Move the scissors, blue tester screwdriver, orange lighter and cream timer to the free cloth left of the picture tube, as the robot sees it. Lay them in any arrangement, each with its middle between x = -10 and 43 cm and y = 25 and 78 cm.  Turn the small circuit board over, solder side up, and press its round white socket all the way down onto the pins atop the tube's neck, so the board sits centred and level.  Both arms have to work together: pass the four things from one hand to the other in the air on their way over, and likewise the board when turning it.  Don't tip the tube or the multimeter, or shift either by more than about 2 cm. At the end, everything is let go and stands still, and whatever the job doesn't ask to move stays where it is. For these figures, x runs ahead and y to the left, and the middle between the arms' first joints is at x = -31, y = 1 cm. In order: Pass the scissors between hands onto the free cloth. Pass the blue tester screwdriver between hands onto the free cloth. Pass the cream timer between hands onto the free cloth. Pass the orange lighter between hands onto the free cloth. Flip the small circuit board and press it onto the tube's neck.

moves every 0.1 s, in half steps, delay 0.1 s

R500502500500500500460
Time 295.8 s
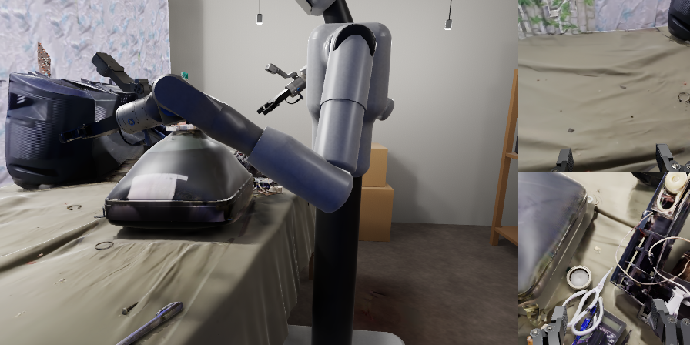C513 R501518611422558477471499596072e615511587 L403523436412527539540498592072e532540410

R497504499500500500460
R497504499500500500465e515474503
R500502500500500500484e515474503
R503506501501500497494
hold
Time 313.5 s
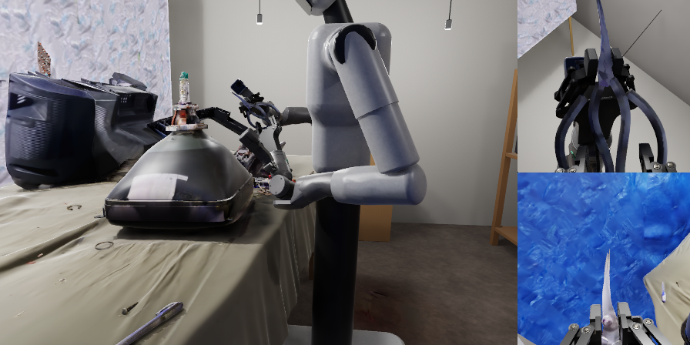C513 R488506520464482408430570514014e589524599 L503519529478432570571440464044e572544426

L497488515
L497484515
L497482515
L500486512
L501492506
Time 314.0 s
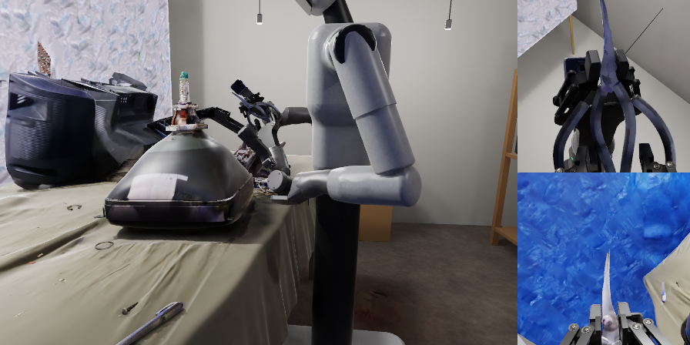C513 R488506520464482408430570514014e589524599 L502516532478432570571440464044e571545427

L502496504e493502495
Le492502493
hold
hold
hold
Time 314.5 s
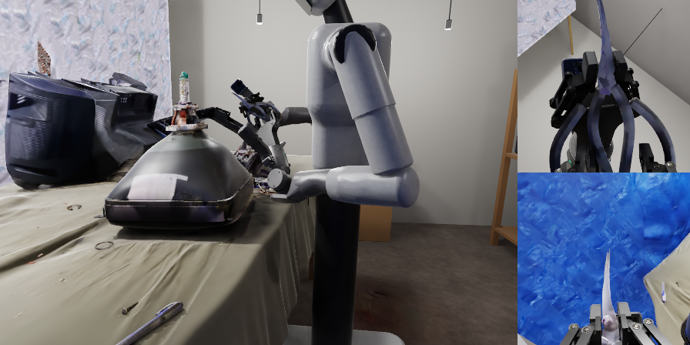C513 R488506520464482408430570514014e589524599 L502515533478432570571440464044e570545427

L500500500500500500460
L500500500500500500460
L500500500500500500469
L500500500500500500469
L500500500500500500469
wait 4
R499500503500500500520
R500502504500500500520
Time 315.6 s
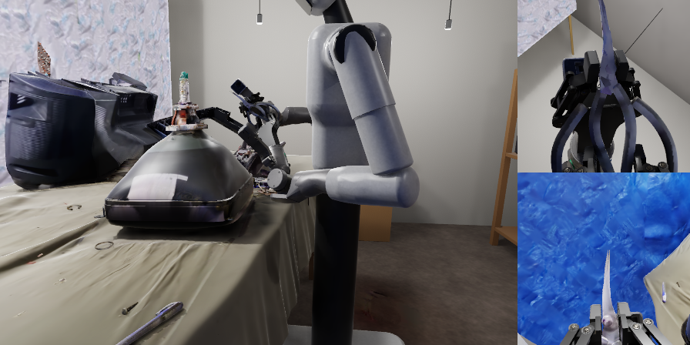C513 R488505520464482408430570514016e589524599 L502515533478432570571440464032e570545427

R499502503500500500516
hold
hold
hold
L500500500498502501490e494500494
L501502497495508503490e480502481
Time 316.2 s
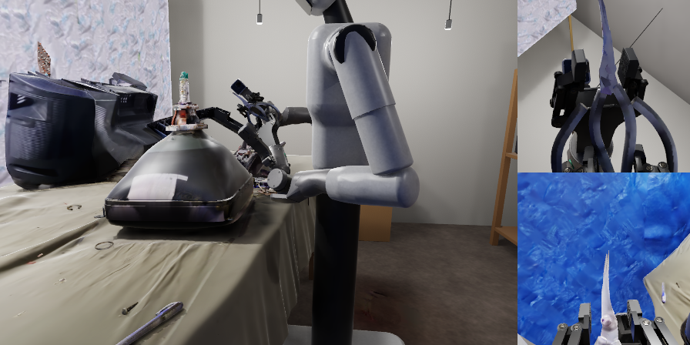C513 R488506521464482408430570514031e589524599 L502516533478432570571440464032e567545425

L502506492489514506490e464500463
L500510488483518511490e445498446
L500514484478522514490e428490432
L497516479472524515490e415480419
L495520471464526517490e405464411
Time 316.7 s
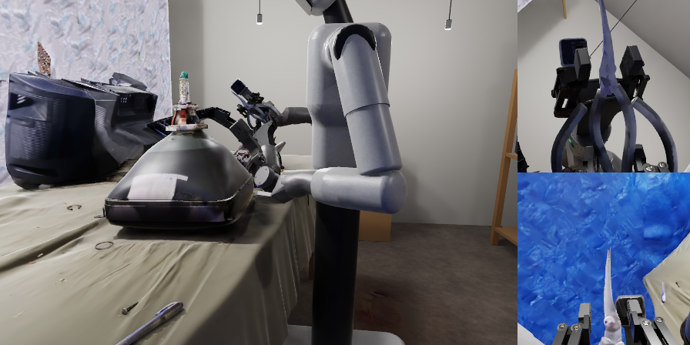C513 R488506521464482408430570514031e589524599 L502519529496443582569439462032e554542412

L490522460459526518490e403448407
L482524451455524518490e404430404
L475524443452520520490e411412408
L465524432447514520490e424396412
L459522422445508516490e443382417
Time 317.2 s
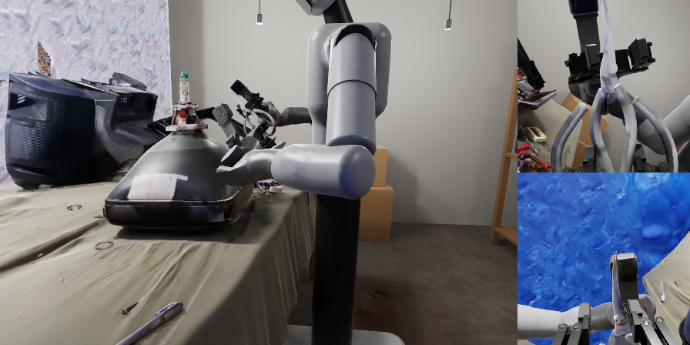C513 R487506521464482408430570514032e589524599 L498526516519482597571435474032e534524390

L460512415447506515490e462376427
L460508410447500515490e481374437
L458500407450494514490e501378447
L463494408456492511490e516388459
L467492415460490510490e527402469
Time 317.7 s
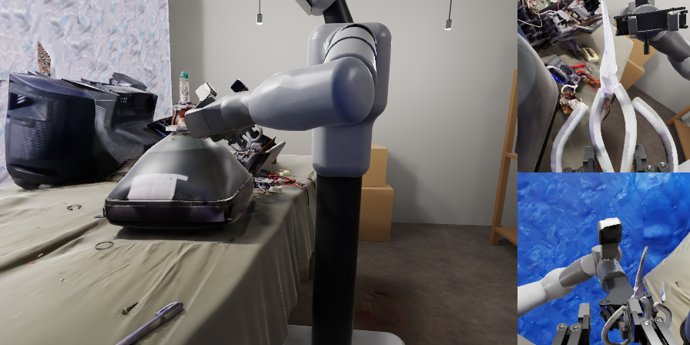C513 R488506521464482408430570514032e589524599 L488528494518527594577437504032e530496374

L473488426466490509490e531418478
L480486438474490507490e533436484
L484488454482490505490e529454491
L492492473489494504490e518474495
L496498489e508490498
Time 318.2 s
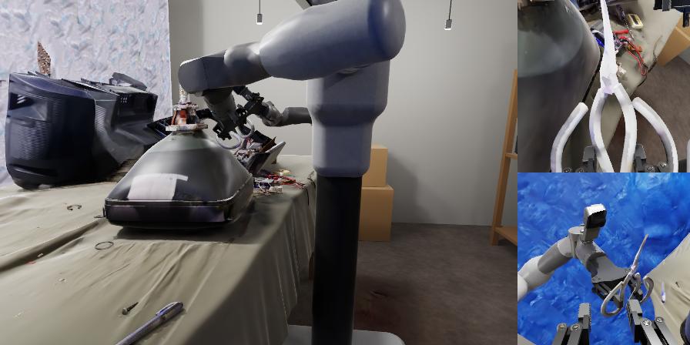C513 R488506521464482408430570514032e589524599 L484525480509547588579443522032e535481370

L498498496
hold
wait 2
L488506495498498501490e498502501
L462526480494492501490e492510502
L428554460485484501490e482520505
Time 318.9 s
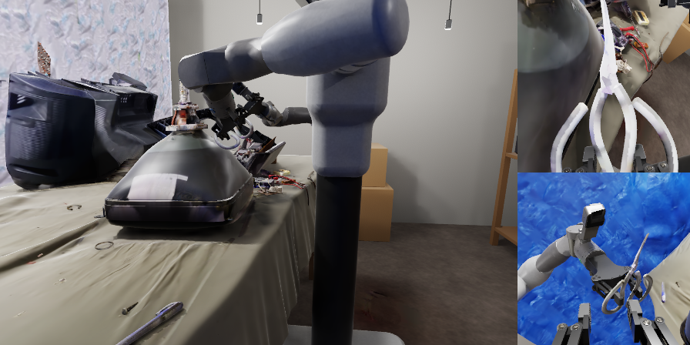C513 R488506521464482408430570514032e589524599 L481527478507549587580445525032e535481370

L397582438476478502490e473528508
L378604419470474503490e461534512
L367620399464472501490e454536516
L368632381459470500490e450538521
L376636365453470498490e447536524
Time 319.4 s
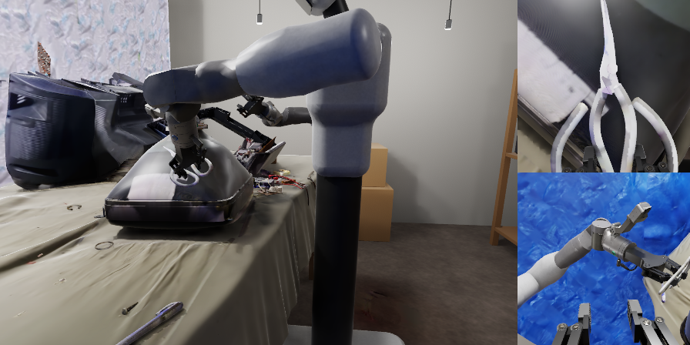C513 R488506521464482408430570514032e589524599 L450555455488573567571460557032e526488374

L392634354448474497490e445532528
L408620350448476497490e444526531
L425600354450478496490e448520531
L440578362452482496490e453514530
L454554384460486497490e460510527
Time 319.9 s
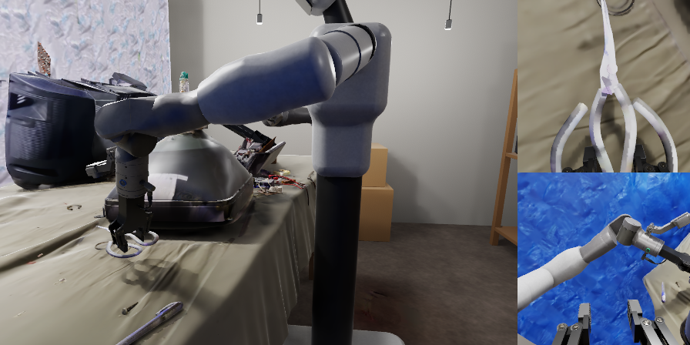C513 R488506521464482408430570514032e589524599 L429583417480595524557491582032e514494380

L468534408468488499490e470506521
L480518447481494499490e482504512
L491506480493498499490e490502508
L496502497
hold
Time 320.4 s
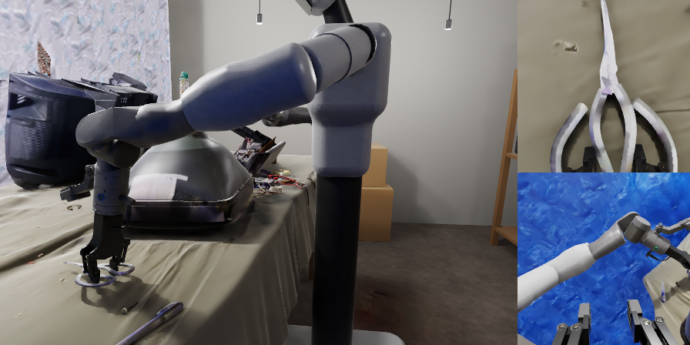C513 R488506521464482408430570514032e589524599 L424588404480598508552503585032e509496383

hold
hold
L500506500
L500512500
L502516499
L502512499
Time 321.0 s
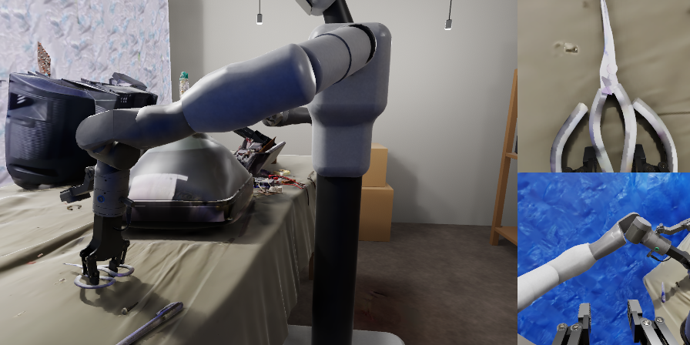C513 R488506521464482408430570514032e589524599 L424589404480598508552504585032e509496384

L502508499
L500508500
L502508499
L503508501
L503508501e492492502
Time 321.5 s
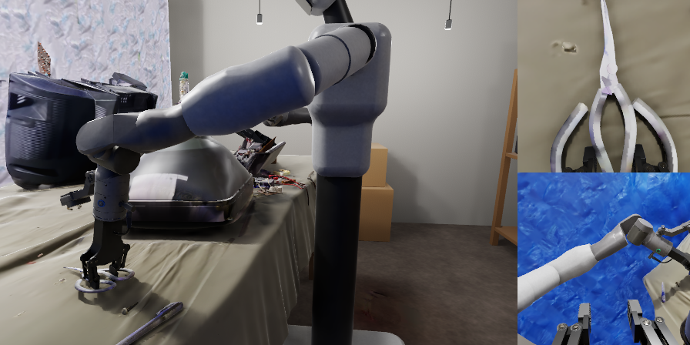C513 R488506521464482408430570514032e589524599 L424591404480598508552504585032e508496384

L501508502e492490502
L503510496
L500500500500500500490
L500500500
hold
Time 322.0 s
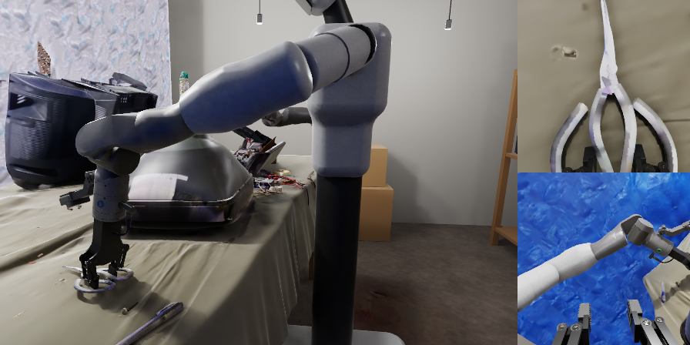C513 R488506521464482408430570514032e589524599 L423591405479597509552503585032e508495384

hold
L502500499500500500514
L502498499500500500513
L502498499500500500511
hold
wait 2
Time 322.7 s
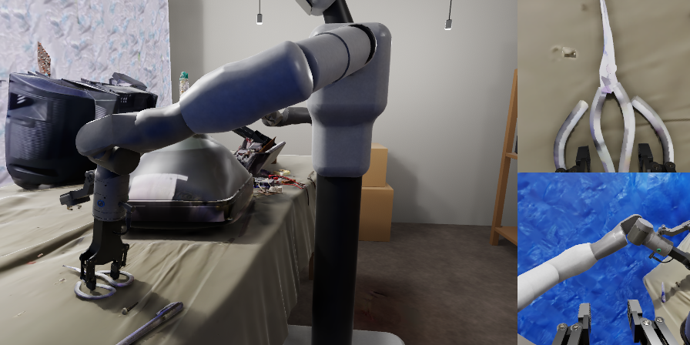C513 R488506521464482408430570514032e589524599 L423591405479597509552503585043e508495384

R501502502500500500487
R502504504500500500487
R500504504500500500491
R499504503
hold
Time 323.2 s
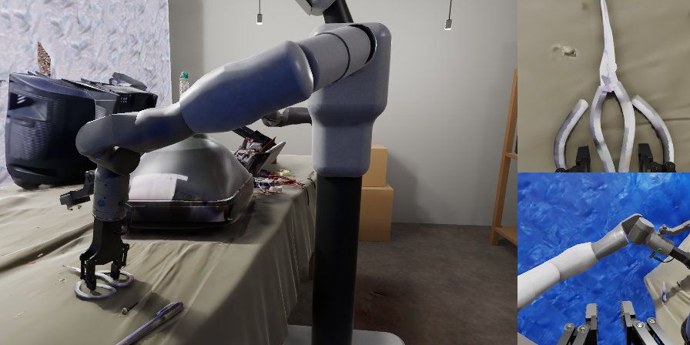C513 R488506521465482408430570513020e590523600 L423591405479597509552503585043e508495384

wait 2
R494508506504502498500e500496504
R482526521510508490500e503484514
R468550542521514480500e508466527
R463572561532518471500e508450539
R462584576539522467500e507438546
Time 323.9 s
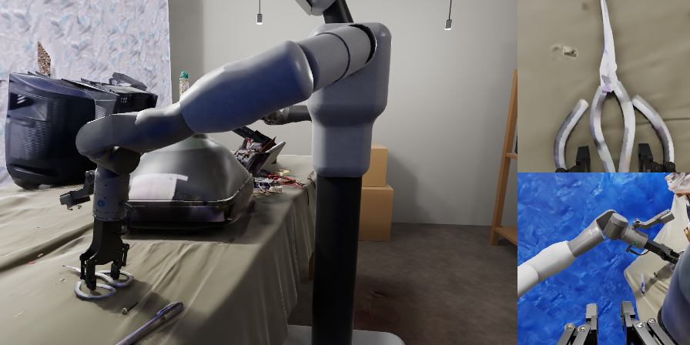C513 R482515528455500411441575529020e590517604 L423591405479597509552503585043e508495384

R467590589544522464500e502430549
R475590596549520464500e493424549
R484580595550516466500e487422546
R492566589547512470500e480424543
R496550580543508474500e476432536
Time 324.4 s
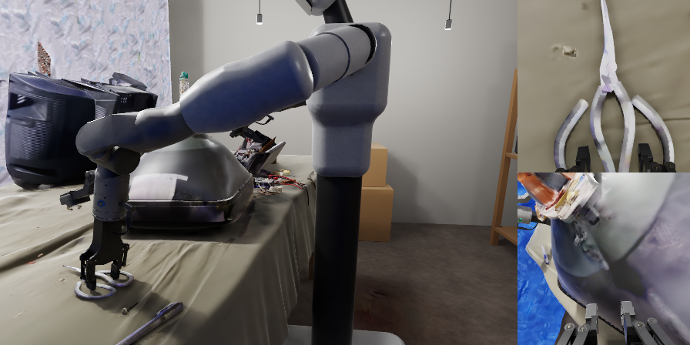C513 R476536552448549429472568567020e588500615 L423591405479597509552503585043e508495384

R499538564537506480500e476444527
R501526547529504486500e480458518
R503514526518500490500e488474511
R503506510507500496500e493490504
hold
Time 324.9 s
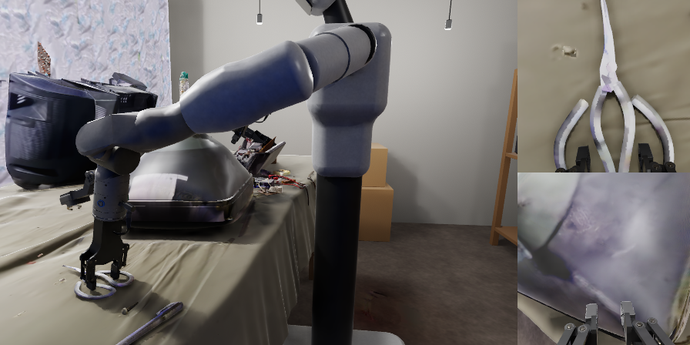C513 R476541562453568443481555581020e584490620 L423591405479597509552503585043e508495384

hold
hold
hold
R499504503e498500501
R494520515505506497500e496504500
R489540529510512492500e491510500
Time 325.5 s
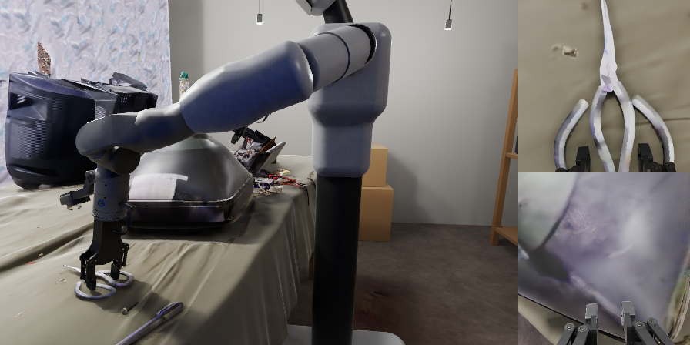C513 R475543563453569446483554583020e584491620 L423591405479597509552503585043e508495384

R485556540513516491500e488516500
R487570551517520489500e486520499
R491582558521524484500e484522500
R498588563524524482500e479522500
R505588563526522481500e477522499
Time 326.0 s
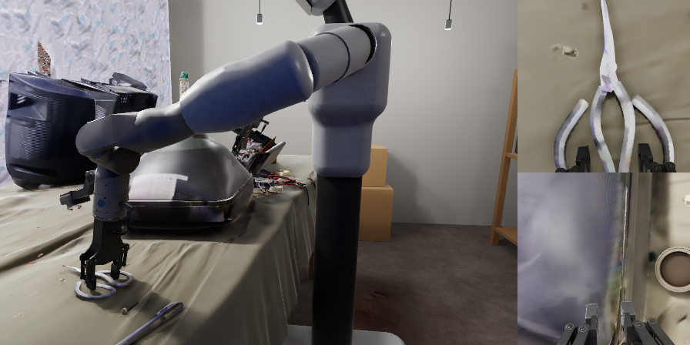C513 R473562577454583468505538592020e580495620 L423591405479597509552503585043e508495384

R515588565528520480500e475522500
R520580562530518479500e474520498
R523570558528516480500e472516499
R523556551526514481500e475514500
R525544546523510483500e479510500
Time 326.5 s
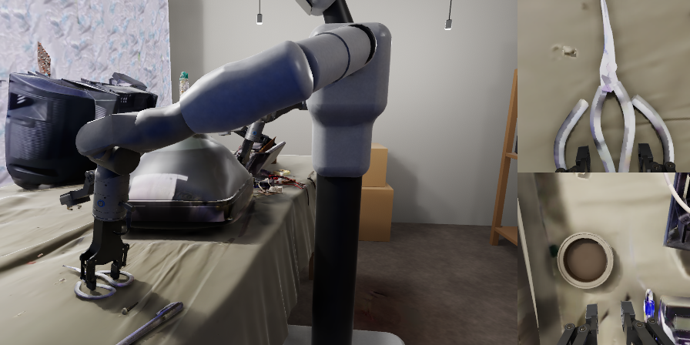C513 R479582594468595499525510596020e575499620 L423591405479597509552503585043e508495384

R517530532517506489500e484508500
R511518519510504492500e491504500
R504508507e496502500
hold
hold
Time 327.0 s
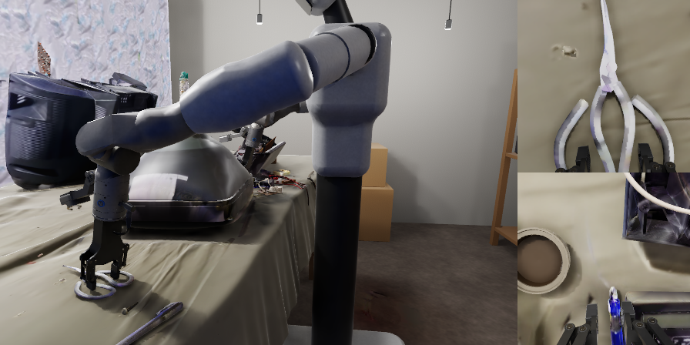C513 R482586598473596508528500596020e571501620 L423591405479597509552503585043e508495384

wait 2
R500502500
R496500502498500496500
R495500503
R490498503500500496500
R494500501
R489500501498498496500
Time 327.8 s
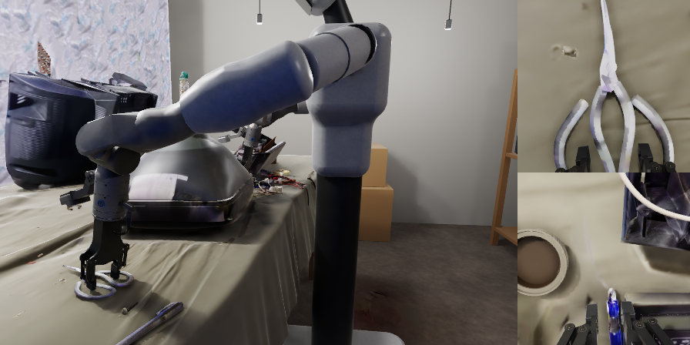C513 R481586599477597507528500596020e570503619 L423591405479597509552503585043e508495384

R493500504
R493500504500500496500
R494500501
R491500500498500496500e481490506
R492500502497498495500e480484509
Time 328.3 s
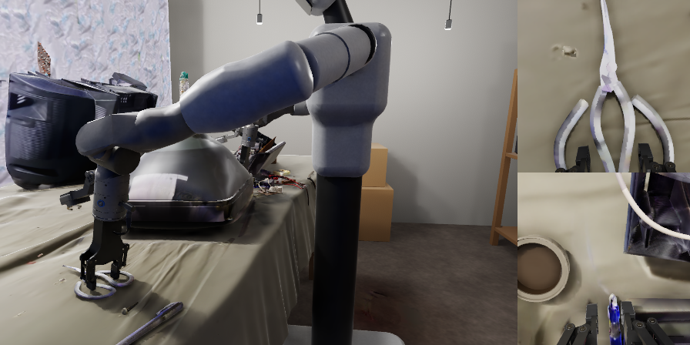C513 R480587598481598504527501596020e567505619 L423591405479597509552503585043e508495384

R491496509
R492496507501500497500
R494498506500500496500
R492500502498500496500
R492500502498500496500e481488506
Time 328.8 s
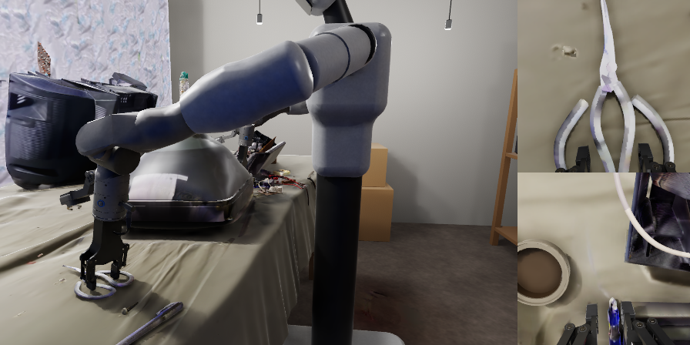C513 R478586600485599504527501596020e563504619 L423591405479597509552503585043e508495384

R496502502e483480507
R497502506
R498504505
R499506503
R500506500
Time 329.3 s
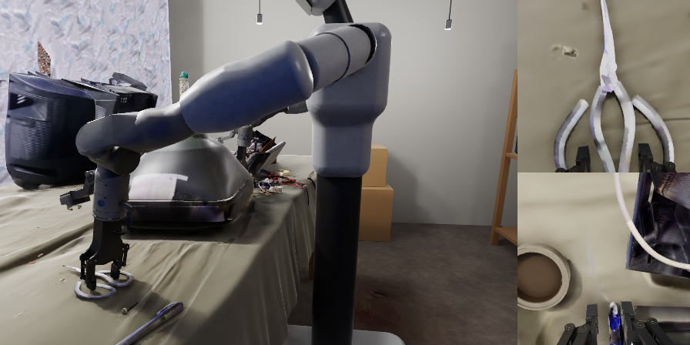C513 R477587600486599503526501596020e561502620 L423591405479597509552503585043e508495384

R500506500e493488504
R500508500e492486507
R499504507
R500504504
R500504504
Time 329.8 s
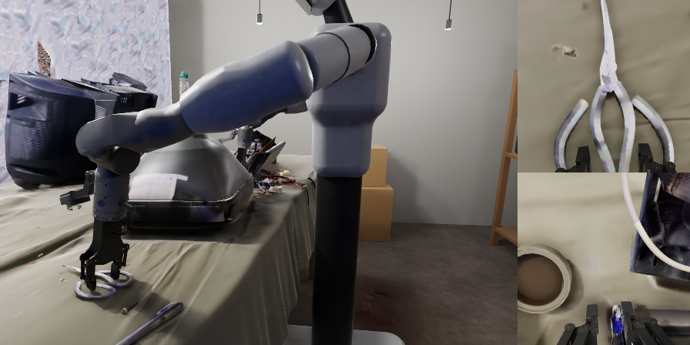C513 R478589599486599503526501596020e560501621 L423591405479597509552503585043e508495384

R501506502
R501508502
R502508499
R502508499
R502508499
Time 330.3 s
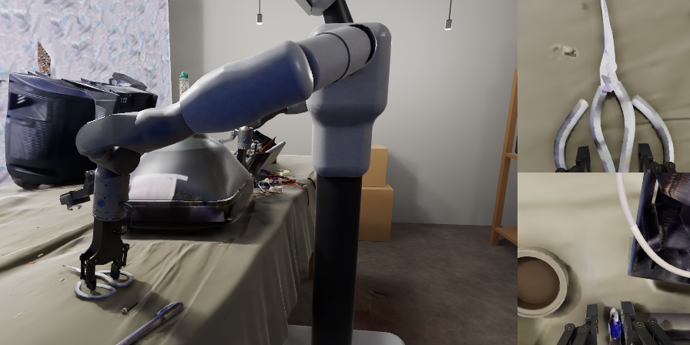C513 R477590600486599503526501596020e560501620 L423591405479597509552503585043e508495384

R502508499e495492503
R500508500e495492503
R498504505
R500504504
R501506502
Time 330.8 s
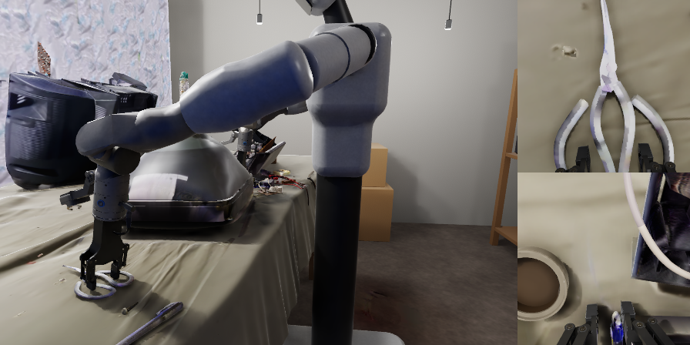C513 R478592599486599503526501596020e559501621 L423591405479597509552503585043e508495384

R501506502
R501506502
R500508500
R502508499
R502504499
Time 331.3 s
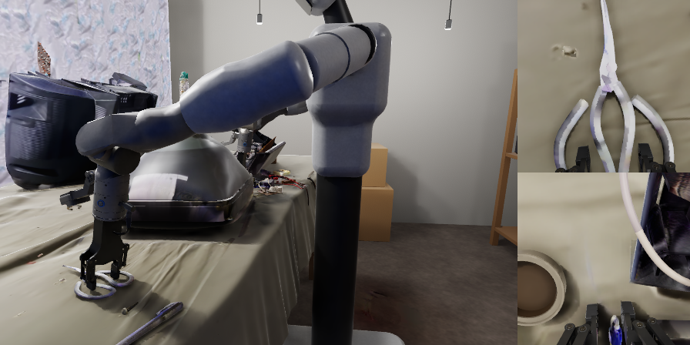C513 R478593600486599503526501596020e559501620 L423591405479597509552503585043e508495384

R501502497
R500502496
R501502493
R501500493e495494503
R500500491e493492504
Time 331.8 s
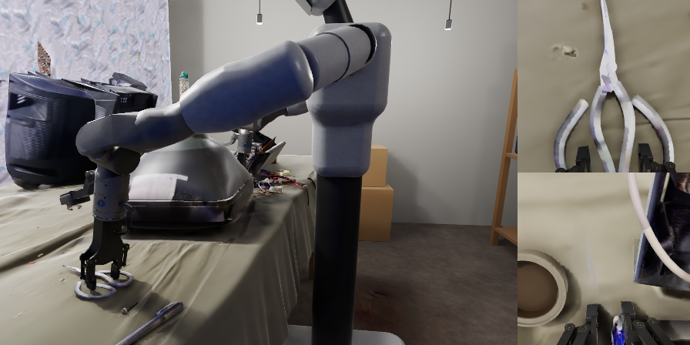C513 R478594598486599503527501596020e559502620 L423591405479597509552503585043e508495384

R497498495
R498496496
R500498496
R499498494
R499498494
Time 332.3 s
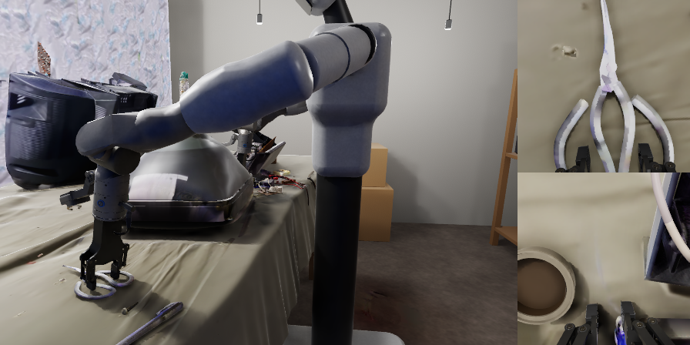C513 R478594598486599503527501596020e558501620 L423591405479597509552503585043e508495384

R497500490
R497500490
R498500492
R498498496
hold
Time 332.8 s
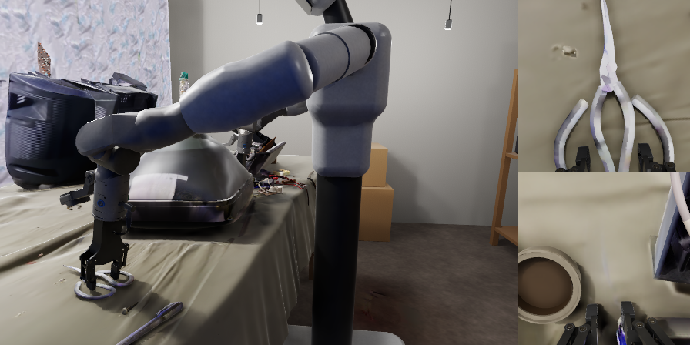C513 R477594596486599503527501596020e558502620 L423591405479597509552503585043e508495384

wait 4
R501500502
R500500504
R499500507
R501500511
R504500511
R505500509
R507500508
R506500506
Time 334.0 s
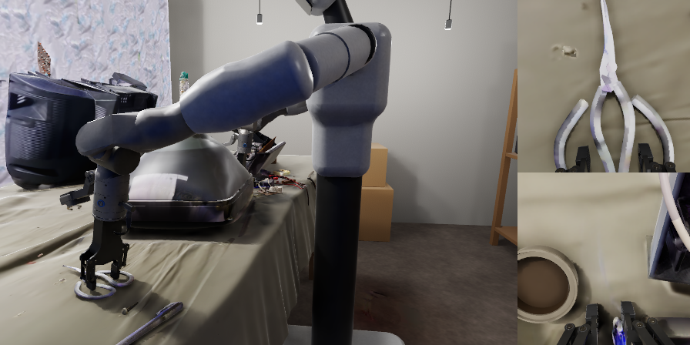C513 R478594597486599503526501596020e558501621 L423591405479597509552503585043e508495384

R504500507
R505500504
R505500502
R507500501
R507500501
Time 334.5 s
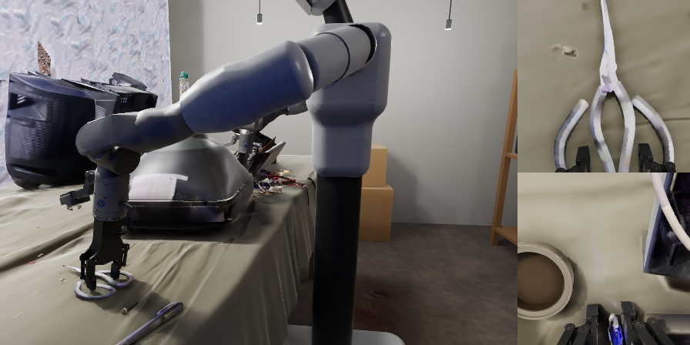C513 R479594597486599503527501596020e559500621 L423591405479597509552503585043e508495384

R507498501
R506498499
R507500501
R507500501
R507500501
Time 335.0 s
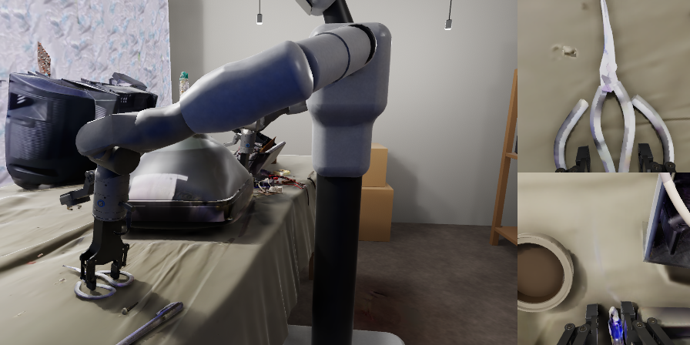C513 R481594597486599503527501596020e560499621 L423591405479597509552503585043e508495384

R507500501
R507500501
R507500501
R506500499
R506500499
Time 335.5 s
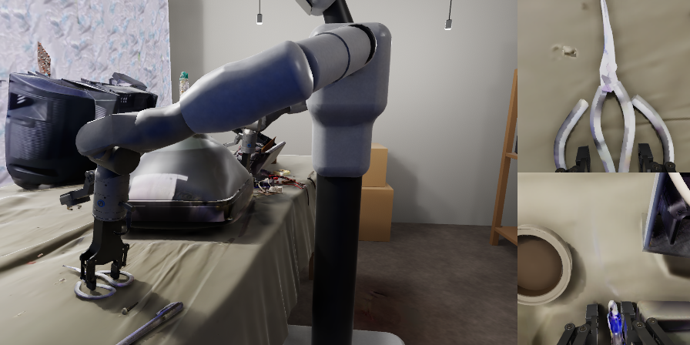C513 R482593596486599503527501596020e561498622 L423591405479597509552503585043e508495384

R507500501
R505500502
hold
hold
hold
R501502502500500500480
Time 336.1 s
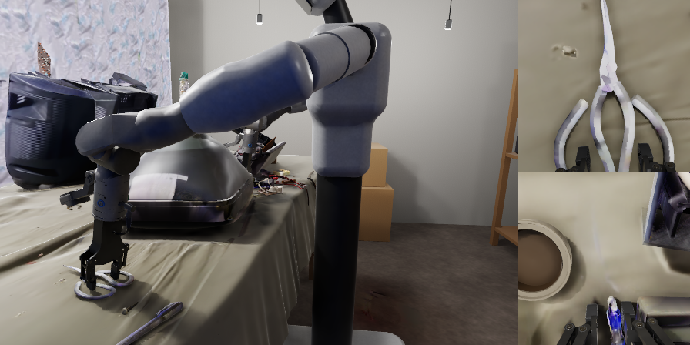C513 R483593596486599503527501596020e561497622 L423591405479597509552503585043e508495384

R501500502500500500480
R499500503502500499489
R499500503502500499490
R499500498500500500490
hold
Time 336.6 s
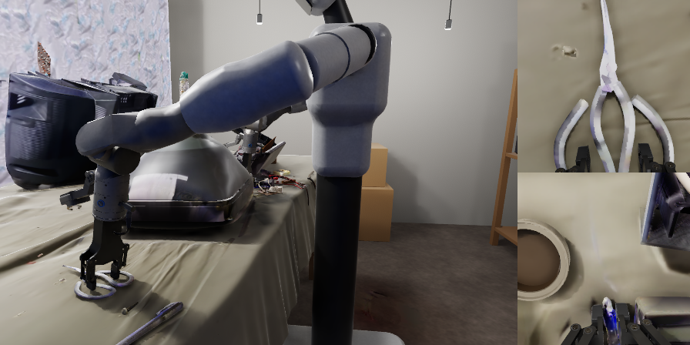C513 R483593597486599504527500596011e561497622 L423591405479597509552503585043e508495384

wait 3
R495498503 L500488500
R489494506 L500476500
R484490509 L496468502
R483488507 L496468502
R490446499497498504490 L513450527512502500500
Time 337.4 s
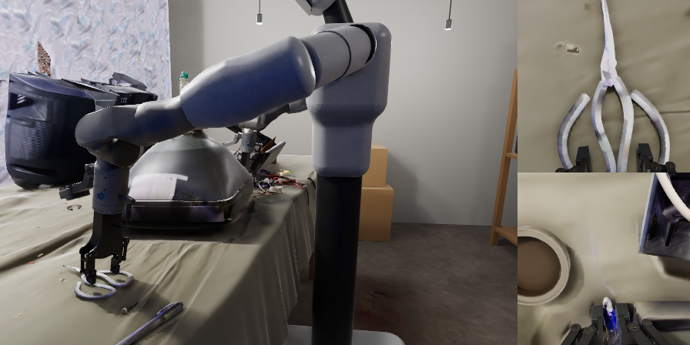C513 R481592598486599503527500596011e561495622 L424586405479597509552503586043e510493382

R494402489494496506490 L528432551525506500500
R493396470486488512490 L538428568532508501500
R495416446477484517490 L540434574534508500500
R506430435474482519490 L543438574534508500500
R507434437474482519490 L542442568532506501500
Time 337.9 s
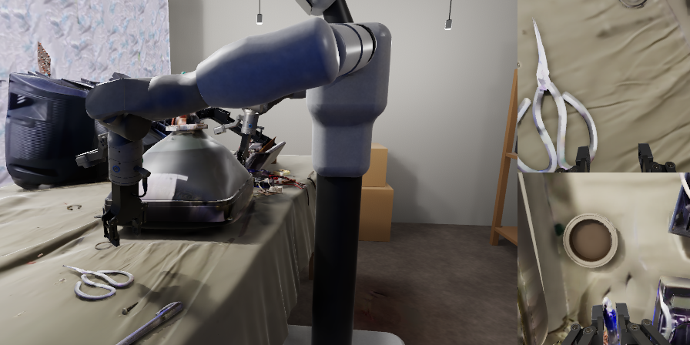C513 R480571586476596484516520597011e566481625 L434570421482591536556480580043e518487377

R509434438473482517490 L545442569532508501500
R507434437473482517490 L548442574534508500500e531476485
R507436437474482519490 L546440575536508499500
R506436433472482520490 L548442572533508498500
R505434434471482518490 L548442574534508500500
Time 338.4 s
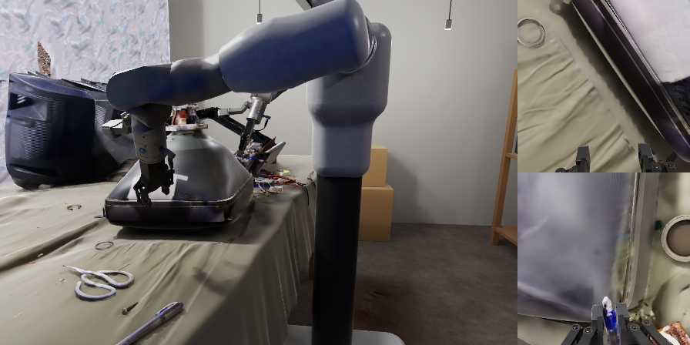C513 R480554568465582455494547588011e571465624 L445554440486576564560456566043e526483373

R503434435471484518490 L548442574534508500500
R501434431471486518490 L549442573534508500500
R502434428471486518490 L549440573536508499500
R500436429471486518490 L549442573536510499500
R499438432473486517490 L549442573534510500500
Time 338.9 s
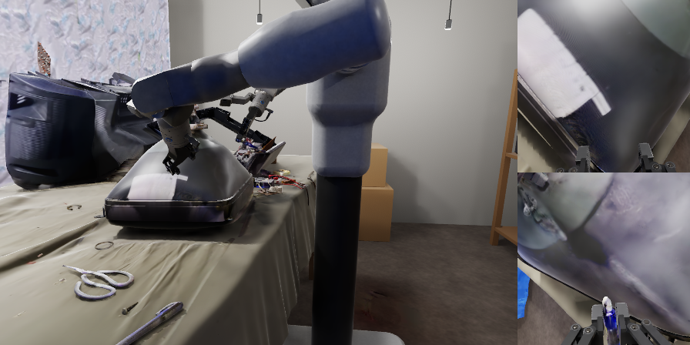C513 R480536550461560430474566571011e573461623 L457539460491551585564437544043e531481371

R496438431471486518490 L550446571533508498500
R497436428469488519490 L549448569532508496500
R497438428470488516490 L549450569530508497500
R498438426470488516490 L547448570531508499500
R494434426469488519490 L550448571533508498500
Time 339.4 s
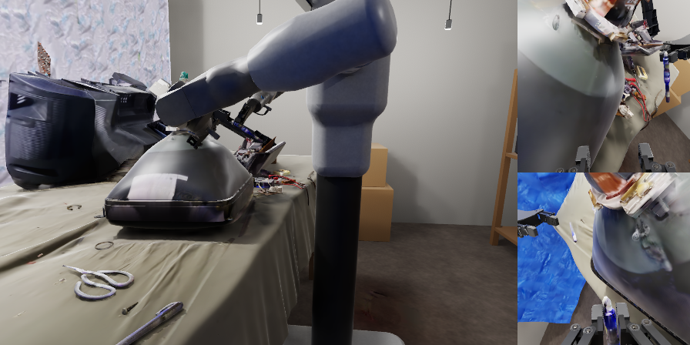C513 R479520532462533414457576548011e570469624 L468524477497524597566427520043e532481371

R495434425469488519490 L550448571533508498500
R494434426468490517490 L552448570533510498500
R494432426468490517490 L550448571533510498500
R495432425468488517490 L550448571532510496500
R492432427468490517490 L550448571532510496500
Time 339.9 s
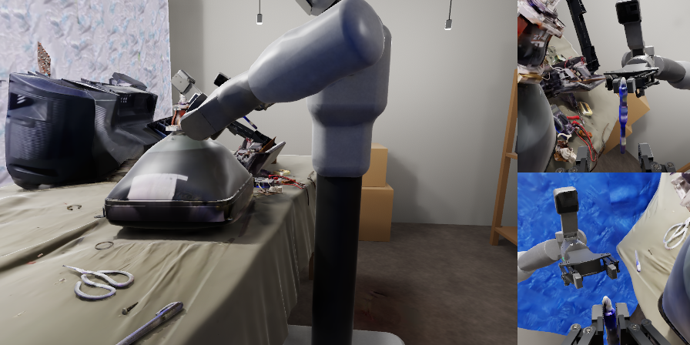C513 R478504513468502405441578522011e563486624 L479510495504495600565425494043e528485372

R495458457481494511490 L533470543520506498500
R498488488493498504490e493528492 L515492515506502499500
Re503510496
hold
hold
